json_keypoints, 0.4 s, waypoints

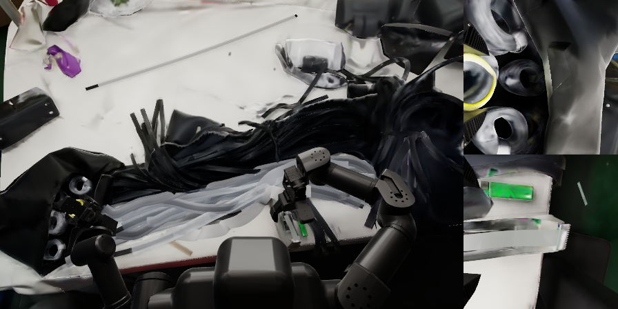R 284 -194 57, -35 -3 -94, -21 98 5, 93. L 357 632 77, 41 71 -57, 87 -50 0, 64. Camera 43 50 1207, 42 -3 -91, -4 -100 1
{"right": {"points": [326.1, -190.8, 169.5, 296.3, -249.1, 54.2, 272.4, -139.2, 59.8]}, "left": {"points": [307.8, 546.1, 144.7, 393.7, 610.8, 76.7, 320.7, 652.6, 76.4]}}

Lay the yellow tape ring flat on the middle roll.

{"right": {"points": [326.3, -191.1, 153.4, 296.0, -249.0, 38.2, 272.8, -139.3, 43.8]}, "left": {"points": [307.9, 546.2, 136.8, 389.5, 613.2, 68.7, 324.9, 650.2, 68.5]}}
